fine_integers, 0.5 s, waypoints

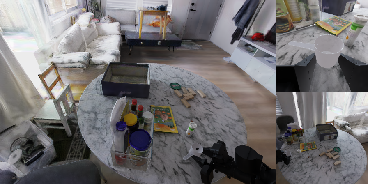R 345 39 33, 89 10 -44, 11 -99 0, 42. Camera 300 447 595, 59 -52 -63, -62 -78 6
34472,3867,3335,-26168,-1456,-16259,4195

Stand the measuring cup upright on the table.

34385,3758,2249,-25833,-1400,-16702,3775
